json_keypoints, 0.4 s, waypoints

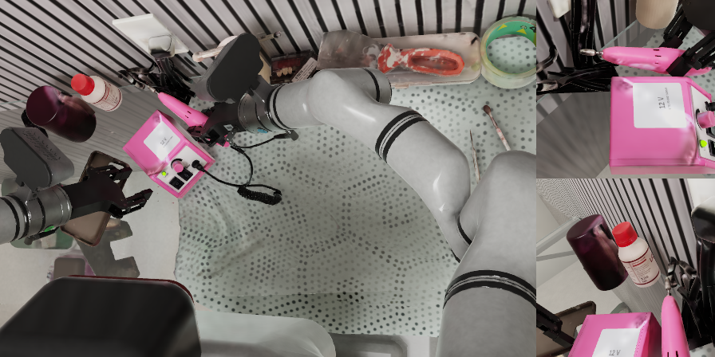R 341 131 43, 7 79 -61, 82 -39 -41, 29. L 243 239 53, 31 -29 -91, -68 -74 0, 44. Camera 140 -201 855, 13 26 -96, 3 -96 -26
{"right": {"points": [332.1, 36.5, 116.0, 320.5, 140.7, 52.7, 360.8, 121.6, 32.7]}, "left": {"points": [205.6, 273.8, 161.8, 221.5, 215.6, 53.2, 264.7, 262.7, 53.1]}}

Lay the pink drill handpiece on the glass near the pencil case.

{"right": {"points": [332.9, 37.3, 117.5, 326.4, 139.3, 52.1, 356.5, 125.1, 37.1]}, "left": {"points": [205.3, 274.2, 161.7, 220.9, 215.8, 53.1, 264.6, 263.4, 53.0]}}
